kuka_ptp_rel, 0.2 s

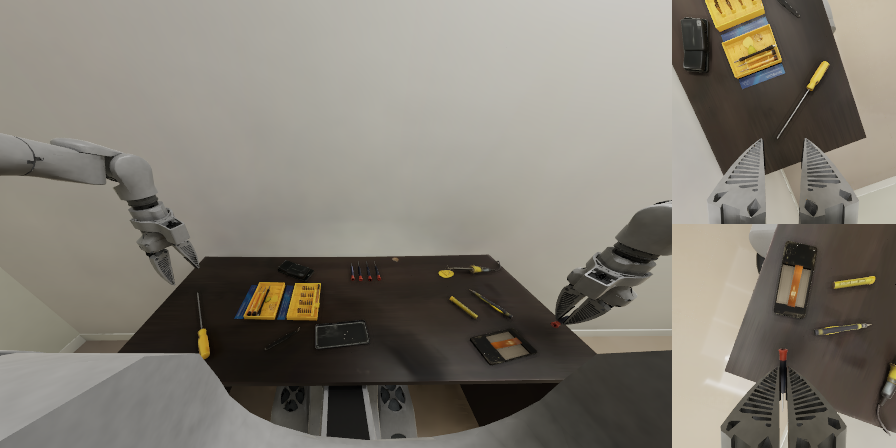R joints 45 -86 -154 -59 -8 49 58, 98 -648 72, 1 1 -100, 93 36 2, 9. L joints -49 68 157 -75 -12 -25 -68, 213 520 149, 0 0 -100, -93 36 0, 69. Base. Camera -239 23 592, 86 0 -50, 0 -100 0

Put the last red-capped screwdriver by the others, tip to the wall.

R: PTP_REL {A1 0.01, A2 0.00, A3 0.00, A4 -0.08, A5 -0.14, A6 0.00, A7 0.34}
R: GRIP(3.5)
L: GRIP(69.3)
